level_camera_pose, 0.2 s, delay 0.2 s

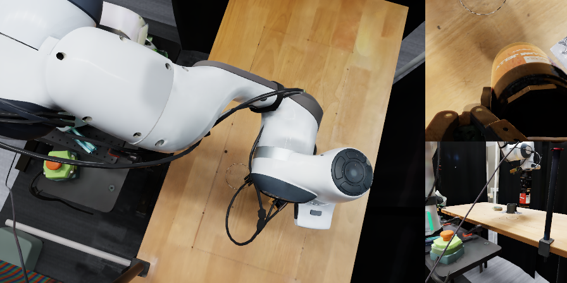R 188 794 55, -4 100 -1, 79 4 61, 72. Camera 949, 0 98 22, 100 0 0
R547698264496600499579504561072

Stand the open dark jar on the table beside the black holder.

R549709264499600501579501561032
